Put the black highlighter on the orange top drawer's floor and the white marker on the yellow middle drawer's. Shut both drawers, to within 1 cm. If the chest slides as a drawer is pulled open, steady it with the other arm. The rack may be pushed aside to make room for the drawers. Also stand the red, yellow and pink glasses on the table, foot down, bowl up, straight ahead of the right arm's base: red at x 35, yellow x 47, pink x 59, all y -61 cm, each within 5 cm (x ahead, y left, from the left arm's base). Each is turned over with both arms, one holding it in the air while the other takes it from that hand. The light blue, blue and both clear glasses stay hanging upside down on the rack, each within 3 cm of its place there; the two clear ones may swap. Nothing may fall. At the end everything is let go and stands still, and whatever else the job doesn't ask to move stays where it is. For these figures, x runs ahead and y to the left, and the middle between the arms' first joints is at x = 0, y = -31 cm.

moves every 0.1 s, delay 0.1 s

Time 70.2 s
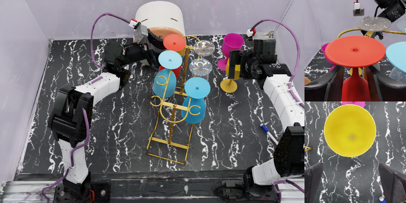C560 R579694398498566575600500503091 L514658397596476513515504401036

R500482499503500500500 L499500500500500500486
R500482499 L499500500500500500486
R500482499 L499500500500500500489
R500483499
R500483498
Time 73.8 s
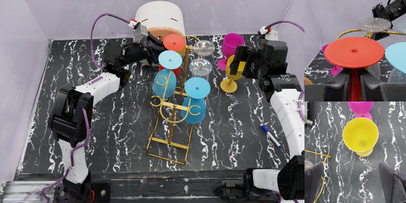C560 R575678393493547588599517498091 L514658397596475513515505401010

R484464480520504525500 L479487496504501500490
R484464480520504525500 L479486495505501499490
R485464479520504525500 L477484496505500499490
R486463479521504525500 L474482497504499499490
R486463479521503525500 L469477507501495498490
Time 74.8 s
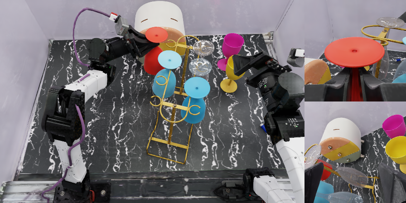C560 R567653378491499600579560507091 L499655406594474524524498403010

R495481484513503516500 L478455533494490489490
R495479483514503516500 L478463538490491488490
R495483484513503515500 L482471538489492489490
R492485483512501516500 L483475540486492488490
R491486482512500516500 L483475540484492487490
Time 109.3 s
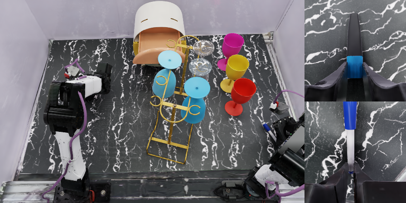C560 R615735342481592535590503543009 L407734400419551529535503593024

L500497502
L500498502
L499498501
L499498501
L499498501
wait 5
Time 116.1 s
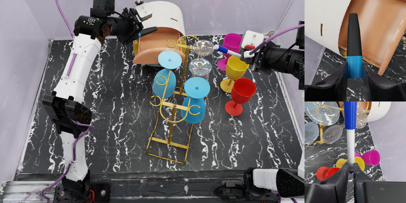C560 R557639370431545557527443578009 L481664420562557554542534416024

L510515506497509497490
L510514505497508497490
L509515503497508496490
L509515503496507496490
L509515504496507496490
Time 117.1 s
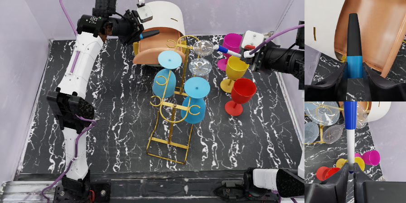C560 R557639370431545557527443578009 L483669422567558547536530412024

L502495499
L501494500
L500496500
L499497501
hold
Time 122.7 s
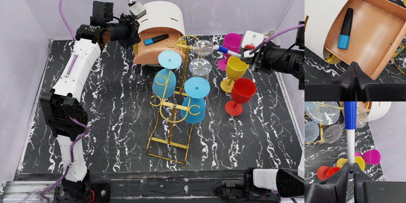C560 R557639370432545557528444578009 L483671420569550552558505419000

L499487476491480481500
L501488476492479481500
L503491478492479481500
L506495478492479481500
L507495481493480481500
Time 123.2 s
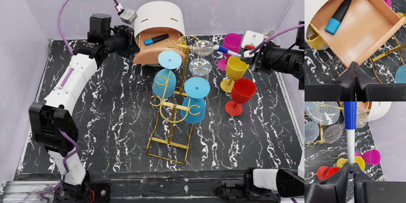C560 R557639370432545557528444578009 L482674411564547561575480437000

L506497484494479480500
L506497489495480479500
L507497492497480477500
L508498497499481477500
L508501500500481477500
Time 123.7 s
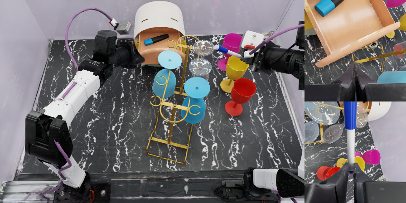C560 R557639370432545557528444578009 L485680405559543569580456459000

L507503508500484480500
L506505515500487483500
L503503528501491489500
L500510538500495494500
L499512532498497498500
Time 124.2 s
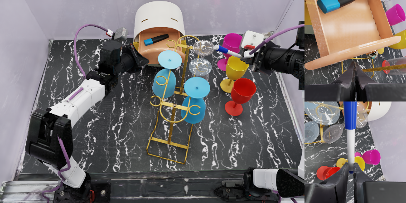C560 R557639370432545557528444578009 L489685409555535576575440473000

L497502536
L494490540503499499500
L494486536504499499500
L493492535
L493498528
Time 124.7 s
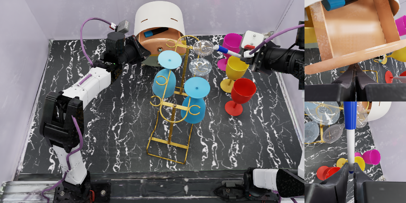C560 R557639370432545557528444578009 L489688423554535577575438476000

L494498525
L494498522
L494498518
L494498514
L494498513
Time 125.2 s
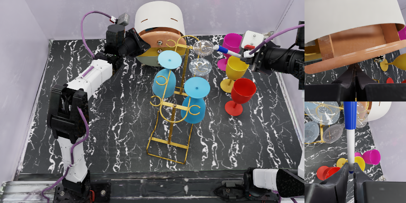C560 R557639370432545557528444578009 L489688432554535577574437476000

L493498511501500502500
L493499511
L493499510
L493498510502499502500
L493497510502499502500
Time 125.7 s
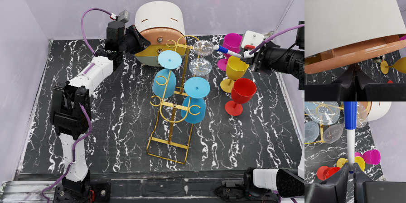C560 R557639370432545557528444578009 L489687435554534577574437476000

L493497508502499502500
L493497507502499502500
L493498505
L492498504
L493498504
L492498504
L493498504
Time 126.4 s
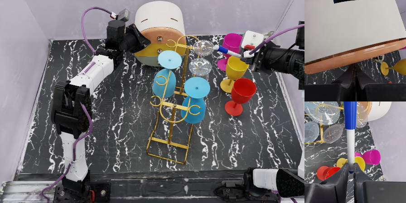C560 R557639370432545557528444578009 L489687436554534577574437476000

L495499503
L497500502
hold
hold
L498496497501499498500
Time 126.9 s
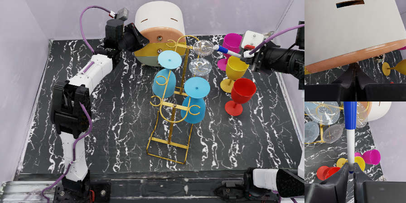C560 R557639370432545557528444578009 L488687437553534577575439475000

L498491493502499495500
L500491489502498488540
L501491486501496482540
L506490485500495475540
L512482487501494470525
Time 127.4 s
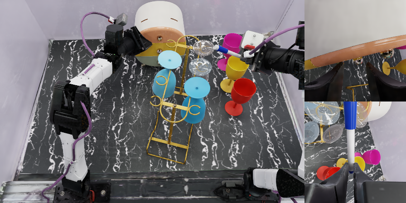C560 R557639370432545557528444578009 L487692435554534577572434479039

L514478488502494467521
L514478487502494466512
L514480485501494466500
L513483485500494466500
L512486484500494466500
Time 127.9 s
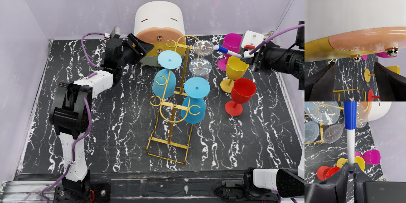C560 R557639370432545557528444578009 L488696434553521582550414489062

L513490483499495466500
L513497483498495467500
L512504483496496468500
L511511484495496472500
L511511484495497476500
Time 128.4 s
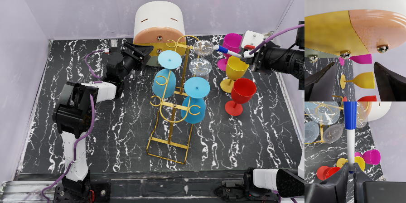C560 R557639370432545557528444578009 L489697430550505586521402494062

L510508485496498480500
L508502487498499485500
L507502488498500489500
L507504488498501493500
L508509487497502495500
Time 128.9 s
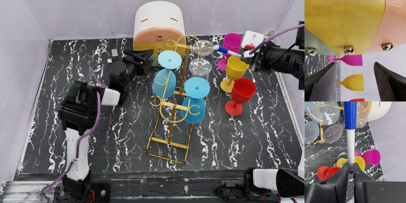C560 R557639370432545557528444578009 L490700429548500588505400497062

L509514487496502497500
L510516486495502497500
L509515487495502497500
L509511487496502497500
L508509488497502497500
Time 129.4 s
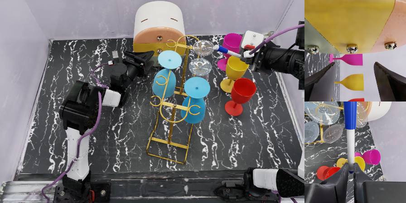C560 R557639370432545557528444578009 L491702428548501588504400499062

L507507489497502497500
L507507488497502497500
L507508488497502497500
L507506490498502498500
L505501494
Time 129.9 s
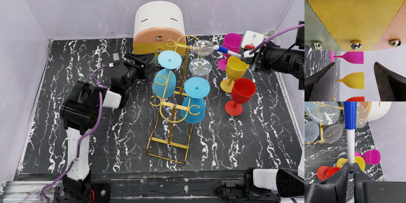C560 R557639370432545557528444578009 L492704426548502587502400501062

L501497499
L499498500
hold
hold
hold
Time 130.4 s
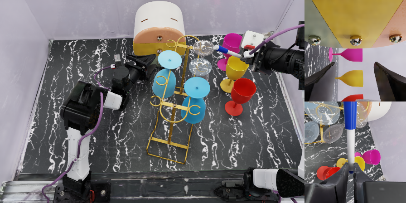C560 R557639370432545557528444578009 L493704425549501587501400501062

L502504503498504501500
L505506505497509501500
L510506515497513501500
L514504525497516501500
L512499531498513501500
L511497529499509501500
L511497518499506501500
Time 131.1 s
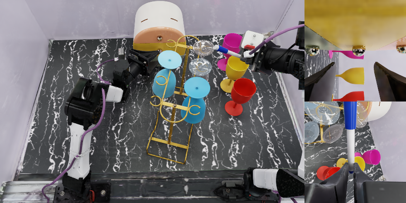C560 R557639370432545557528444578009 L497705432559501581501400501062

L511498512499504501500
L507499506499503501500
L505499504
L504498503
L504497503
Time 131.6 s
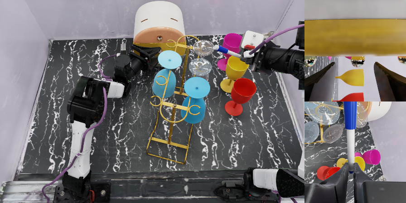C560 R557639370432545557528444578009 L499704435561501579501400501062

L504497503
L504497503
L503498502500502501470
L502500501500501501470
L501502500500500501478
L500502500
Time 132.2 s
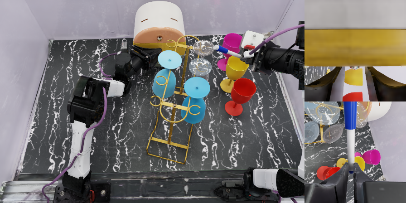C560 R557639370432545557528444578009 L500703436563502578501400501033

hold
hold
hold
L500499500501500500468
L500499500501500500468
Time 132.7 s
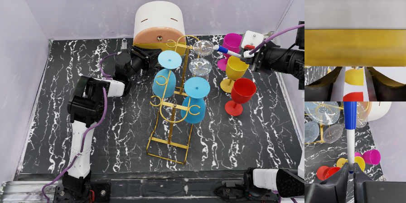C560 R557639370432545557528444578009 L500703436563501578501400501022

L499502500500500500478
L500502500499500500478
L500502500499500500478
L500501498
L499500495501499500490
L499499489
L499498484
L497497477
L496496472501498500490
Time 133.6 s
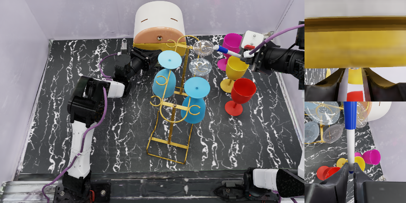C560 R557639370432545557528444578009 L500703433563500578500400499022

L496495463
L495494459
L495494467
L496494471
L496495474
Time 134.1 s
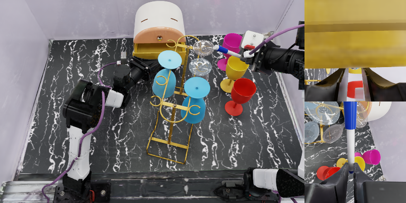C560 R557639370432545557528444578009 L500703422563500578500400499022

L496495473
L496495475
L496495480
L496495486
L496496488500498500490
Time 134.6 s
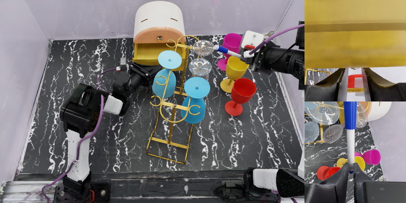C560 R557639370432545557528444578009 L500703413563500578500400499022

L496497488499499500490
L497498486
L497499486498499501490
L497500485
L497500487
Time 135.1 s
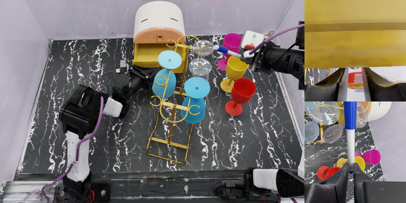C560 R557639370432545557528444578009 L500703411563499578500400499022

L497500490
L497500493
L498500493
L498500494
L497500494
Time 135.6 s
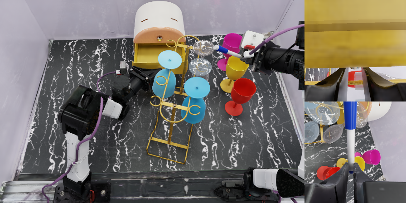C560 R557639370432545557528444578009 L500703410563500578500400499022

L498500495
L498500497
L498500500
L498500501
L498500502
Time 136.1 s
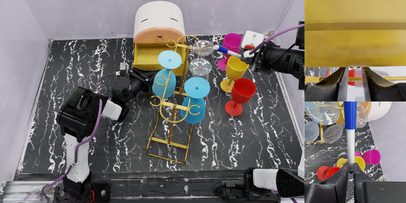C560 R557639370432545557528444578009 L500703408563501578501400500022

hold
hold
R496498503503498499492 L500500500499500500532
R492496506505497497492 L500500500499500500532
R480492510509492494492 L500500500499500500530
R471489514512489492492 L501494500
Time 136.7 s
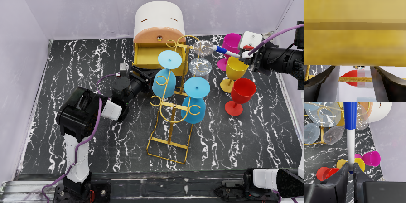C560 R555639370430545556525443578009 L500705408562505578503400504052

R464487517515487491492 L497492499503502499500
R462485521517486490492 L492493497503503499500
R472483519516490492492 L492494497503503500500
R472481518518490492492 L483496492501503504490
R469481517518489493492 L477497488500503507490
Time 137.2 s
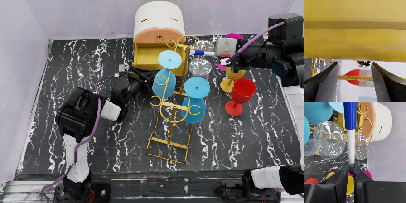C560 R540638373424546546505434575009 L498707407562507578504400505052

R472482515516490494492 L479497487499504508493
R468483516517490494492 L477490482499505512500
R468484517518490494492 L476487478499507516500
R470484514517491494492 L479491476498507516500
R470483515518491495492 L481484478501508515500
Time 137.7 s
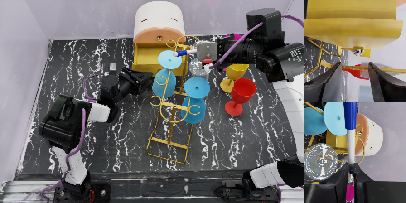C560 R527636375420545539489425565009 L489702402562514577515401506044

R472483516518492495492 L484484478502509515500
R469484515518490495492 L483485477501511516500
R466484514518490496492 L482477478504511515500
R466485514518490496492 L482470480506512514500
R467486513518491496492 L485464483507512513500
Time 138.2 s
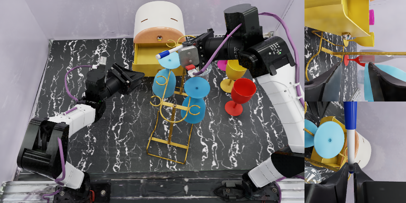C560 R514635377417545533476418552009 L481691394565521573531405499044

R476485512516493498492 L490473488506510510500
R476486512516494498492 L490472487506510510500
R475487512516493498492 L489472486506510510500
R468486512517492498492 L485465486507511511500
R474488511515493499492 L489468490507509508500
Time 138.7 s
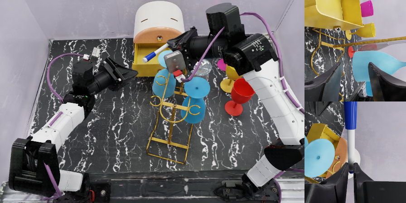C560 R501634378415545527466413536009 L475678388569524569544411487044

R476490511514494499492 L489466488508510508500
R476489510514495499492 L489469486507511509500
R471488509514494499492 L486465484508511511500
R477489509512495500492 L489469488507509508500
R484490509510497500492 L491468485508510509500
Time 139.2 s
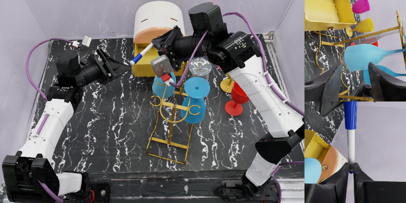C560 R492635379414544523461411526009 L470666385571524566551417476044

R489490509508499500492 L490469484507511510500
R489488507508499501492 L487467485507511511500
R491490506507499501492 L486461484509512511500
R495494506505500501492 L487463482509513512500
R497493507504501501492 L490472483506513511500
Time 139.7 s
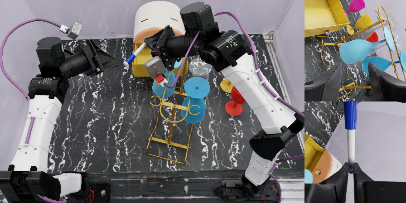C560 R488634380413544522460411521009 L465650380573524564558428461044

R498493507504501501492 L491473483505514513500
R498493507504501501492 L493476484504514514500
R498493506504501501492 L495485488502512511500
R499492506504501501492 L500485487503513512500
R499493504503501501492 L505489487502513512500
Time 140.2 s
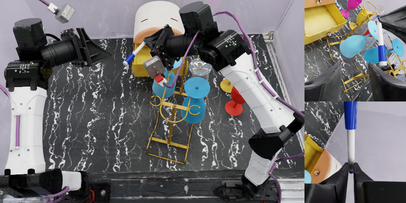C560 R488634381413544522460410520009 L461635373576528559563445446044

R500495503 L506490492501512510500
R500498501 L511494494501512509500
L515501495499511508500
L517501498500510507500
L514502501500508506500
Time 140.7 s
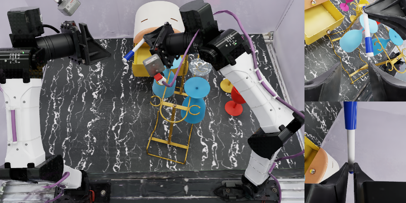C560 R487632382413542524461410518009 L464628369578534552563457435044

L511502503500506504500
L509502505499505502500
L510501507499505501500
L511501508499504500500
L512499508500504500500
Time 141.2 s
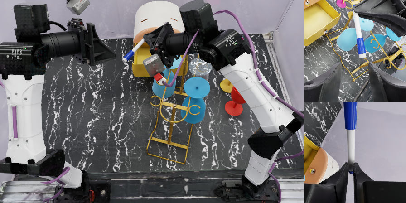C560 R487632382413542524461410518009 L468627368579537548560462430044

L509501507500504499500
L507500508
L504501509
L504501510
L504501510
L504501509
L504500509
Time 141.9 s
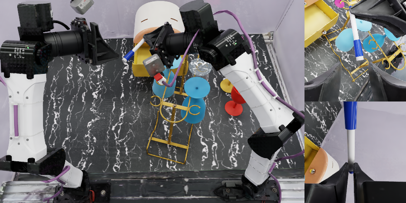C560 R487632382413542524461410518009 L469628368580538547560462429044

L504498505
L503495501
L502495498
L501496498
L501498498
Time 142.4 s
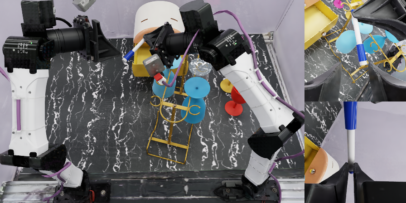C560 R487632382413542524461410518009 L470628370581537545558461428044

L500499498
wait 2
L498500502498493501500
L497499506497486502500
L503502506497481502500
L507503504497478502500
L510507502498482501500
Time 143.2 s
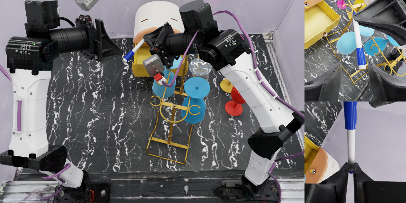C560 R487633382413543524461410518009 L472628370578539550563461432044

L507509503498486500500
L504512509498489500500
L503514511497492500500
L503512510498494500500
L503510505498496500500
